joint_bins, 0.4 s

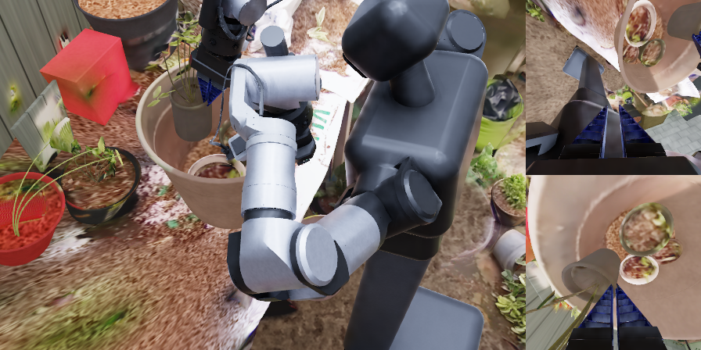R joints 53 -171 -85 -83 -117 68 66, 450 -17 300, 21 12 -97, -97 13 -19, 7. L joints 41 123 102 -125 149 86 -24, 181 119 418, 1 -34 -94, 70 -67 25, 23. Camera -43 785 1269, 24 -55 -80, -92 -40 -1

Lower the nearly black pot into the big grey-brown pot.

133 126 131 124 133 120 131 0 128 128 128 128 128 128 128 55
